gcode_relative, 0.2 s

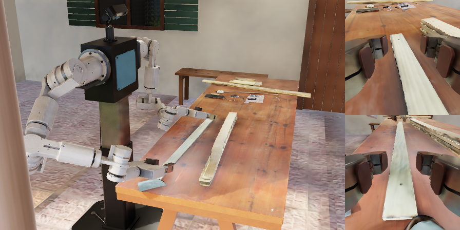R 352 -164 36, 8 94 -33, 99 -10 -3, 71. L 385 577 39, 28 89 -35, 95 -31 -2, 79. Camera 945 -1676 888, -32 88 -34, 94 34 0

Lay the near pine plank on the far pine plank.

T1 G91 G1 X0.0 Y0.0 Z-0.8 A0.0 B0.0 C0.0 S75.4
T2 G91 G1 X-1.1 Y0.6 Z-1.6 A0.0 B-0.1 C-0.1 S82.4
